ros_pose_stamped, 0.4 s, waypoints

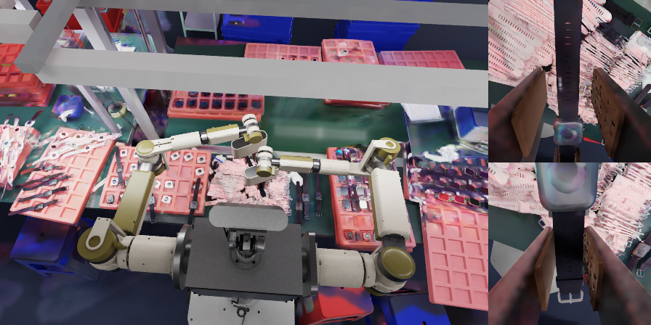R 384 -45 201, 0 0 -100, 41 -91 0, 19. L 496 10 229, 0 -3 -100, 45 -89 3, 33. Camera -128 2 1357, 47 2 -88, 7 -100 1
right_pose: {position: {x: 0.3840, y: -0.0446, z: 0.2008}, orientation: {x: -0.977, y: -0.211, z: -0.002, w: 0.001}}
right_gripper: {position: 0.0195}
left_pose: {position: {x: 0.4964, y: 0.0104, z: 0.2291}, orientation: {x: 0.972, y: 0.233, z: -0.001, w: 0.014}}
left_gripper: {position: 0.0333}

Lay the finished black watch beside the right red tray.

right_pose: {position: {x: 0.4014, y: -0.1540, z: 0.1394}, orientation: {x: -0.992, y: -0.123, z: 0.006, w: 0.024}}
right_gripper: {position: 0.0139}
left_pose: {position: {x: 0.4971, y: 0.0103, z: 0.2325}, orientation: {x: 0.972, y: 0.233, z: 0.001, w: 0.014}}
left_gripper: {position: 0.0338}
